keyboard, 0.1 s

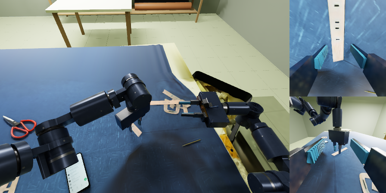R 168 476 351, -100 0 0, 0 0 100, 55. L -46 628 350, 0 100 0, 75 0 66, 50. Base. Head 0 49. Camera 652, 0 75 66, 100 -1 0

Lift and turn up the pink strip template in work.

L> f1 x16
